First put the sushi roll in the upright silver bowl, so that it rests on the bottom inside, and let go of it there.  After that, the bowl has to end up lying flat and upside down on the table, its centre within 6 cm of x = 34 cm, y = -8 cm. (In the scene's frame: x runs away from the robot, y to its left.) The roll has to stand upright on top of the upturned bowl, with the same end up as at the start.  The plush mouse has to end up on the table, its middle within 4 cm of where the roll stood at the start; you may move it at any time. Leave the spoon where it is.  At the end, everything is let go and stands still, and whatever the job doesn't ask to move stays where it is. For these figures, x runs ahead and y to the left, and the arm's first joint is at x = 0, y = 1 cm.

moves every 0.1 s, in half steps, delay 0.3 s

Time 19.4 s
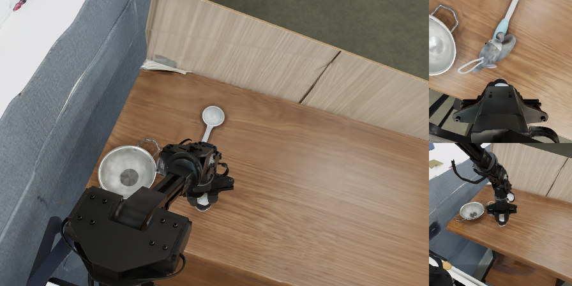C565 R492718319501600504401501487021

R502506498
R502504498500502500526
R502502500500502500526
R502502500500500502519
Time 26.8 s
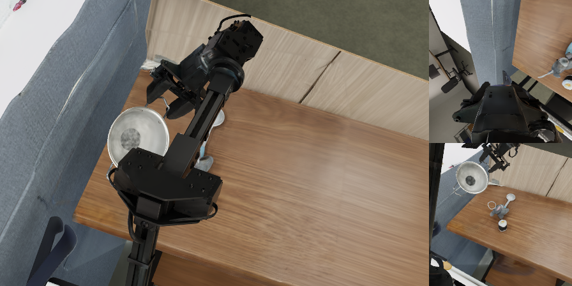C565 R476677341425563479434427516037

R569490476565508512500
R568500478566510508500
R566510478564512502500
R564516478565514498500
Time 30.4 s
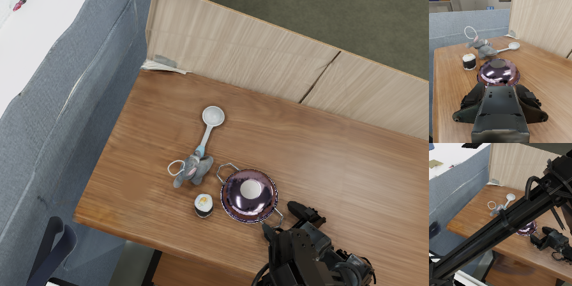C565 R522723316434527570426498432056

hold
R505486495
R509468491
R502454488479494503500
R490444488460488508500
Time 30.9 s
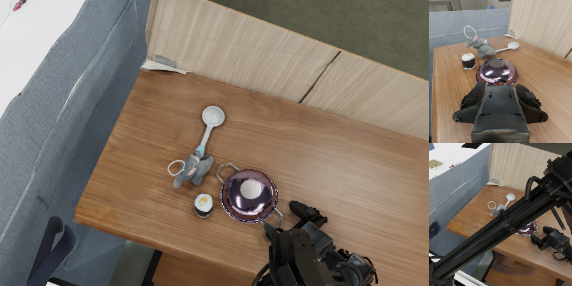C565 R522723316434528570427498432056

R474448498449486504500
R457462501441484503500
R448474510440486497500
R446486512438488492500
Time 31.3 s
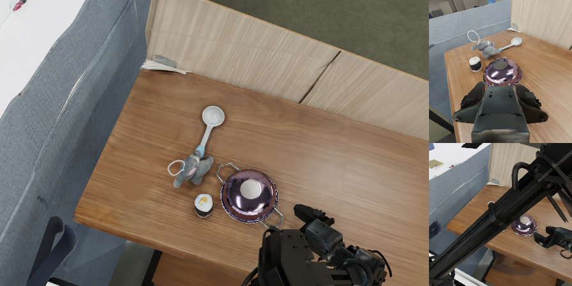C565 R524717312431540560429480432056

R442490509440494484500
R438494506441496479500
R434494506444500471500
R436496506449504464500
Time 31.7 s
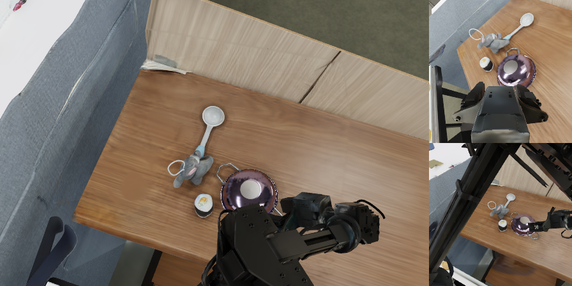C565 R517712313430565531432454443056

R430498507458508457500
R428498507467512450500
R420500506481512452500
R420502506493512452500
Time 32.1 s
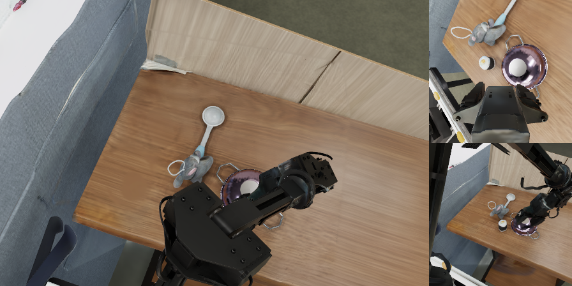C565 R510711315447585506420452464056

R429512499500510464500
R440522497504506474500
R461528488502504484500
R476528482501502492500
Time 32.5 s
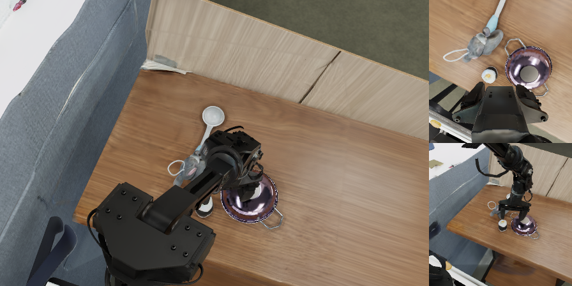C565 R498711319487599498402487485056

R487520480
R487512478494498501500
R489510480494498501500
R489508482495500503500
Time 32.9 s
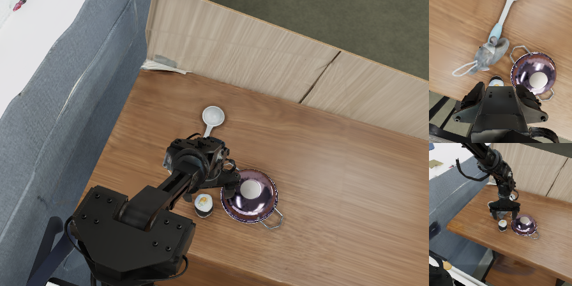C565 R494715321500600505401500489056

R487508480493500503500
R487508480493500503500
R492506489
R495504491
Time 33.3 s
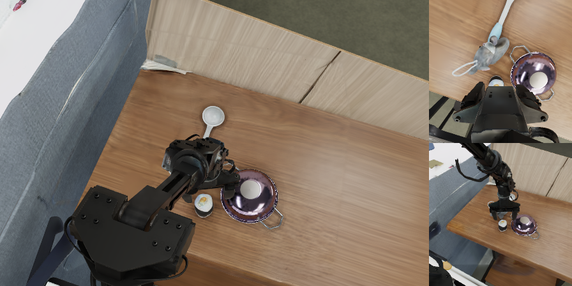C565 R494715320500600504401501488056

R497502495
hold
hold
hold
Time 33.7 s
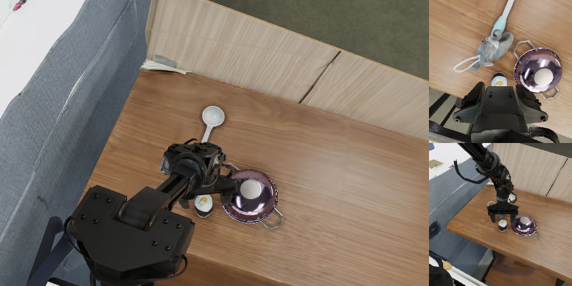C565 R493716319499600502401500488056

R500518502500498500490
R499536504500498500490
R499538504500500500494
R498538502
R500522502498500500460
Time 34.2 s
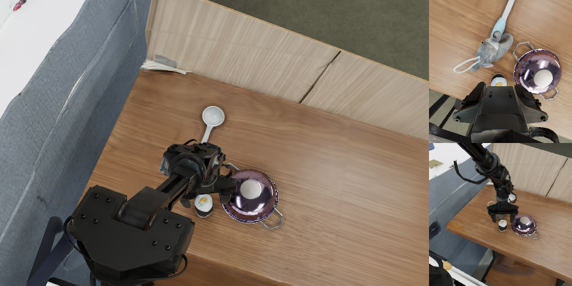C565 R493717319500600504401500488049

R500508502498500500460
R499502504500500500470
R501500504502500500481
R501500504502500500481
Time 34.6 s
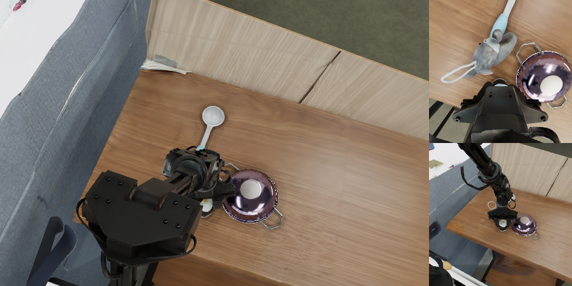C565 R492723319500600502401500488026

R502502502500500500481
R502486502
R502470502
R515434504502506500490
R529404511502510498490
R565416524505518497490
R599436542509526497490
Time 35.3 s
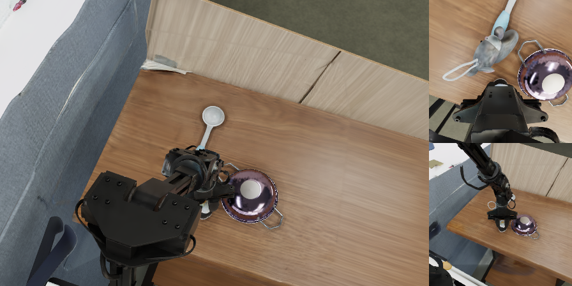C565 R492721318498600499401498488021

R599466538509524497490
R586488532507518497490
R548508518502512498490
R522514512504506499490
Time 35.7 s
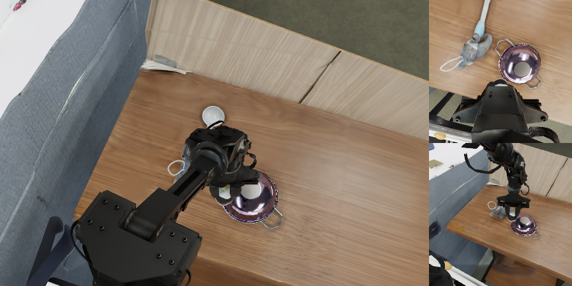C565 R503708321499600500400499500021

R509504509
R508496511
R508492511
R508492511
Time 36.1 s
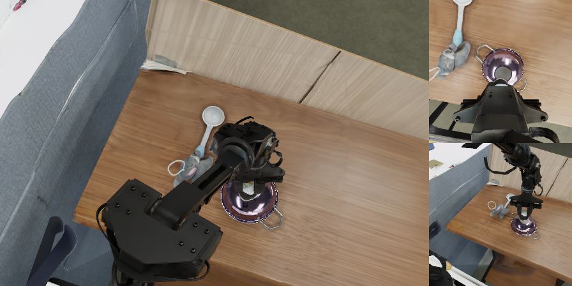C565 R510710322499600499400499506021

R509492509
R508492511
R507492509
R507494507
R503498505
hold
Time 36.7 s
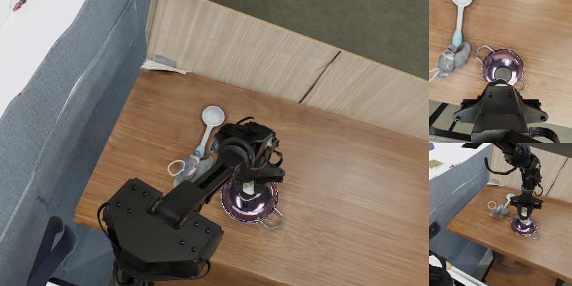C565 R510710322499600500400499507021

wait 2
R503514505
R505530509
R503532509
R501526506
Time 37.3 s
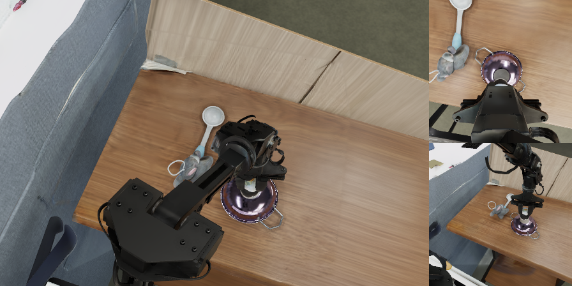C565 R511710324500600501400499507021

R499514504
R498508502
R498504502498500500531
R498502502498500500531
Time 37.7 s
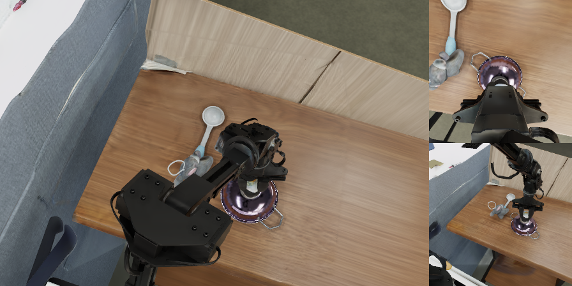C565 R512715325499600501400499507021

R498502500500500500523
R498500498500500500505
hold
hold
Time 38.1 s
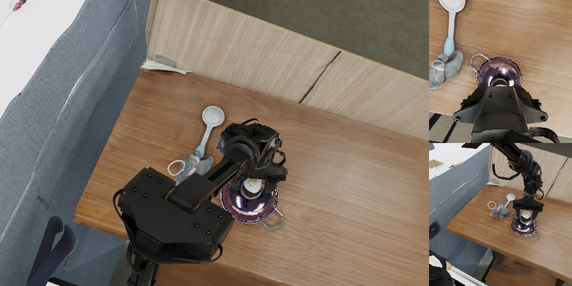C565 R512716325500600501400499507047

hold
R498484500
R498466500
R483440507490510502500
R470416522483518503500
R449444543473530504507
R431484554461544506507
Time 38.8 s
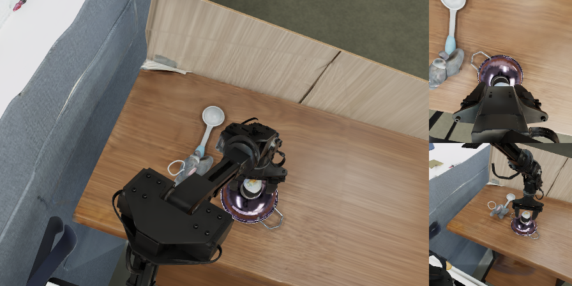C565 R512715325499600500400499507050

R429508554456542507500
R430526544456540511500
R440528533464534511500
R448528524470528508500
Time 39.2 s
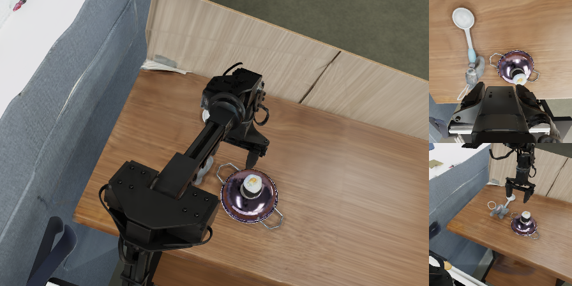C565 R501702333491597478408501540056

R467528507479518505500
R483526493490508502500
R493512493493504503500
R497504495
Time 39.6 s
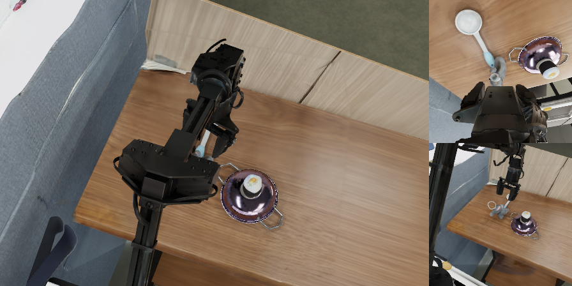C565 R491706339479589460420508560056

R497504493
R497504493
R497502495
R499502496
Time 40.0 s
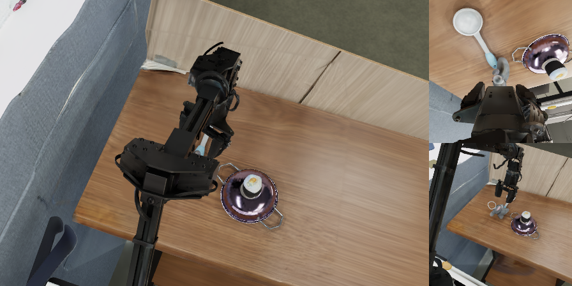C565 R489709339477588458422509562056

R498500498
R499502496
R499502496
hold
R495510493
R492520487
R485536477
R481548469
R482536473
R487524480
R492514487500498500494
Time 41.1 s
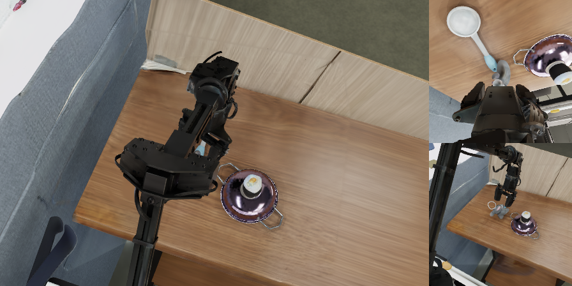C565 R488714337476588458423509563056

R495506491500500500494
R495504493500500500488
R497504493498498500488
R497504495498498500488
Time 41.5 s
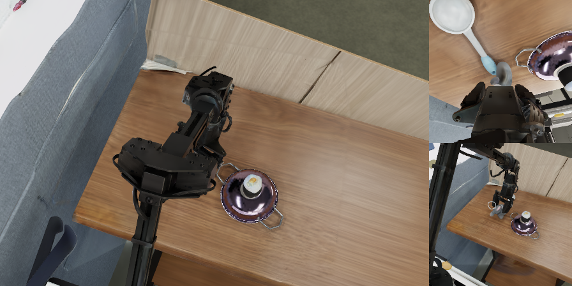C565 R486718334476587458423510563052

R495504495500500500488
R497502495500500500488
R499502496498500500488
R500500498500500500488
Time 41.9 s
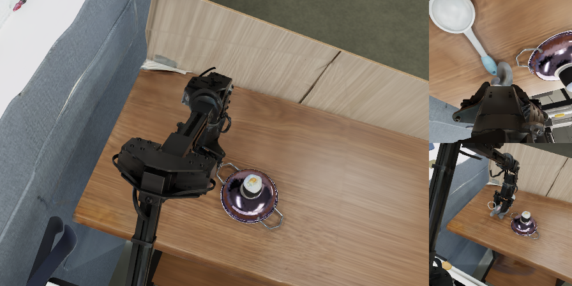C565 R486719334476587458423510563035

R500500500500500500488
R500500500500500500494
R500500500500500500494
R500500500500500500494
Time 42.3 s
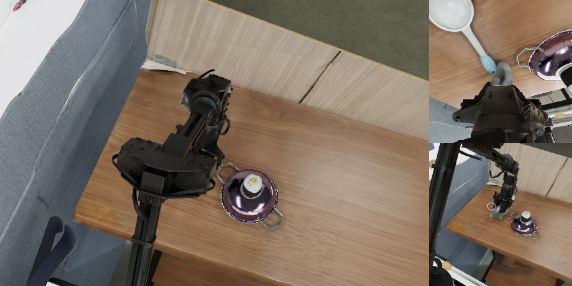C565 R486719333476587457423510563028

R500500500500500500504
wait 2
R500492500
R500484500
R497470506500502500500
R494456513500506500500
R482464538500520500500
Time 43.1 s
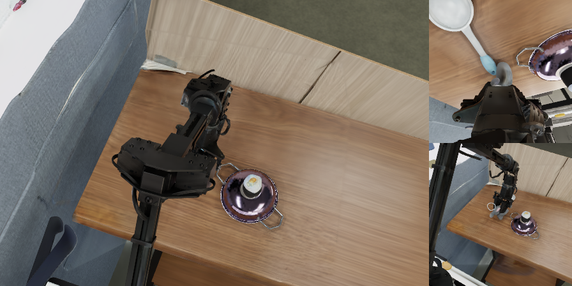C565 R486719333476587457423510563028

R474474563504534499500
R476484573506538499500
R478494565504536499500
R478500561502536498500
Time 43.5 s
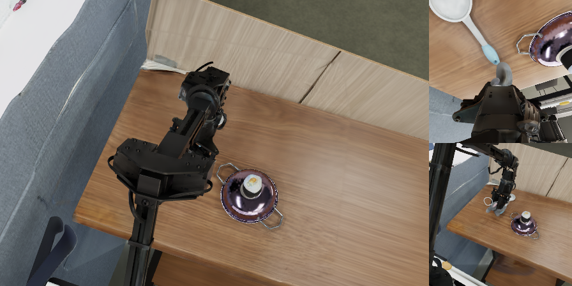C565 R482713336471586458430511571028

R478498565504538499500
R478502563504534499500
R478506561506530499500
R488510541506518499500
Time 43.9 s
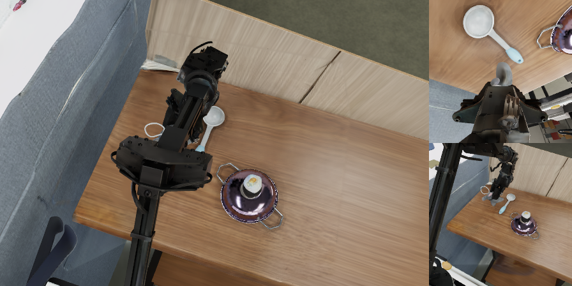C565 R477713348461586468454512588028

R497514522506508499500
R501504516506506499500
R504496515506504499500
R504494513
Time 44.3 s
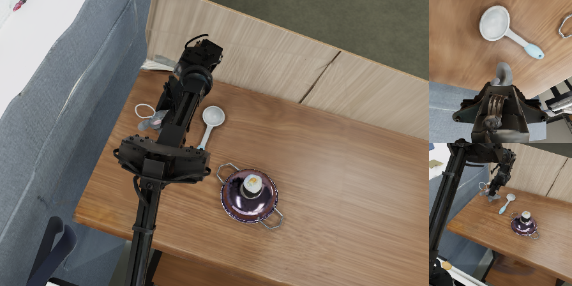C565 R473715355457586474469513594028

R504494513
R502494510
R504494513
R502494510
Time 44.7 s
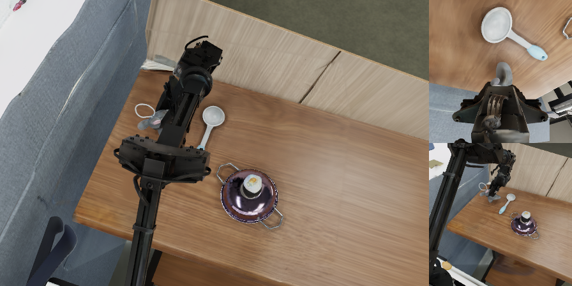C565 R473716356456587476471512595028

R503496507
R502496502
R502498502
hold
R508508503
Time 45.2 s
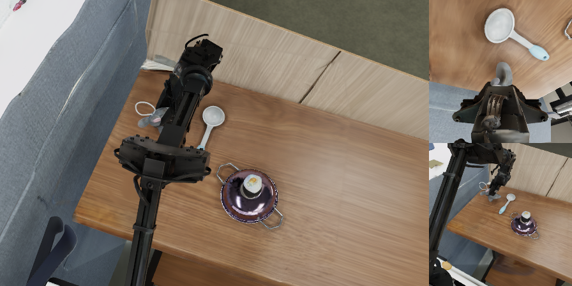C565 R473716357456587477472511595028

R513518506
R514520504
R512518500
R510510500
R508506499
R505506497498498502529
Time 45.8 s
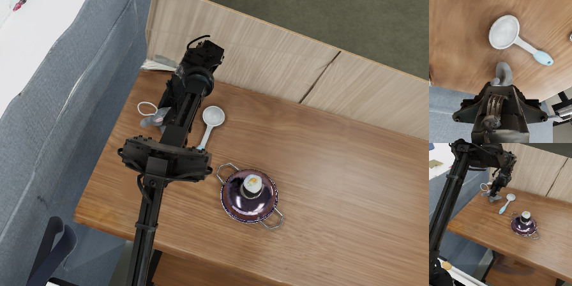C565 R474719358456587478472510596028

R505504497498498502529
R505504497498498500518
R503500496
R503498496
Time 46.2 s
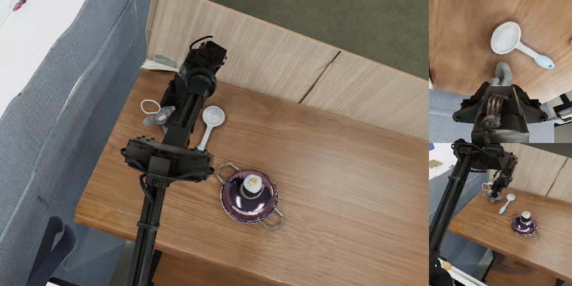C565 R474719359456588479473510596038

R503500494
R503500496
hold
hold
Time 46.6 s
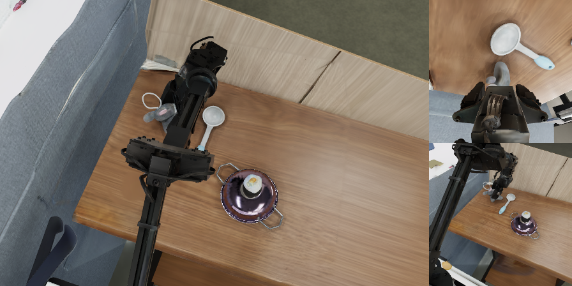C565 R475720359456587479473510596056

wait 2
R502496500
R504490503
R511476508
R515466510
R515452510505504493500
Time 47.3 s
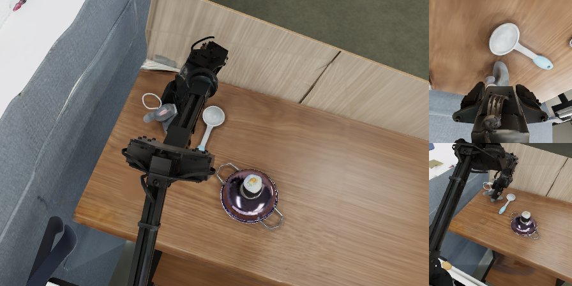C565 R475719358456587478472510595056

R513440508510506485500
R505436505518506473500
R499424506526508462500
R493446495514504476500
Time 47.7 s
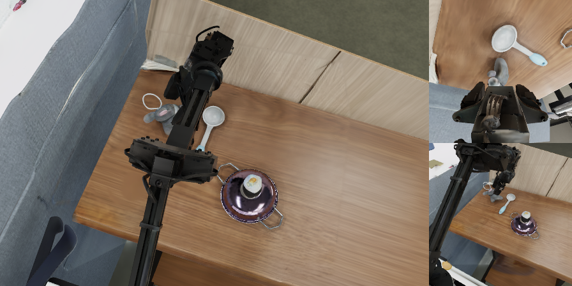C565 R478713360458588479472510595056

R483468491504500490500
R489492490
R495504491
R497506491
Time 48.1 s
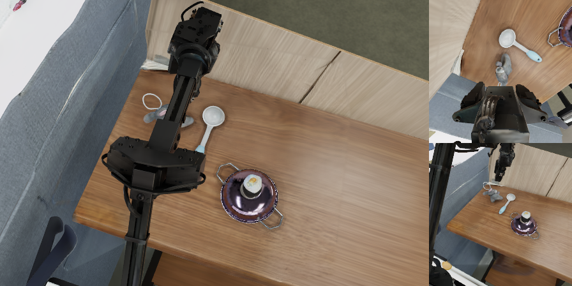C565 R480699363475597495477499597056

R495508491
R495508491
R495508491
R497506495
R496504497
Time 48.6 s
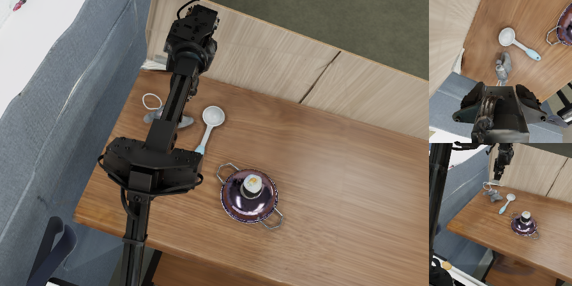C565 R479698363476597495477499597056

hold
hold
hold
hold
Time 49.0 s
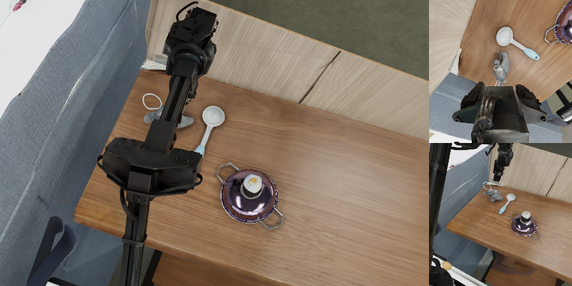C565 R479699362476597494478501597056

hold
hold
hold
hold
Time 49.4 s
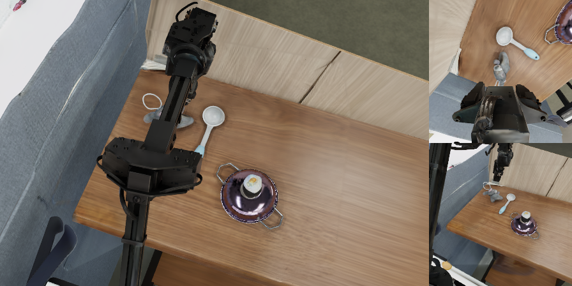C565 R479699361476597494478501597056

hold
hold
hold
hold
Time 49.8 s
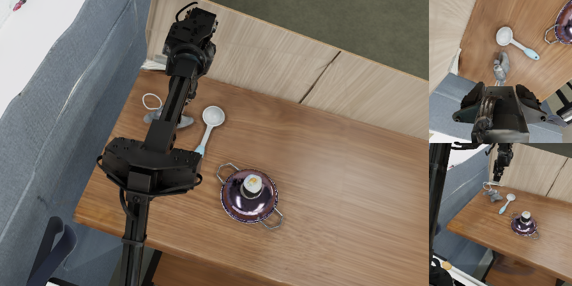C565 R479699361476597494478501597056

hold
hold
hold
hold
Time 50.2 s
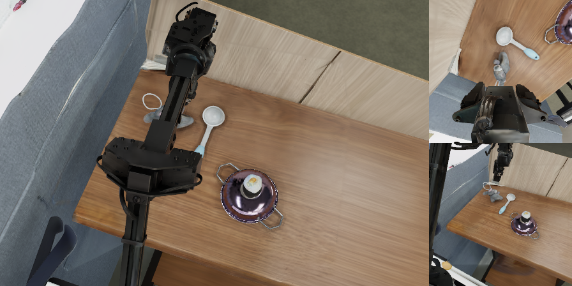C565 R479699361476597494478501597056

done
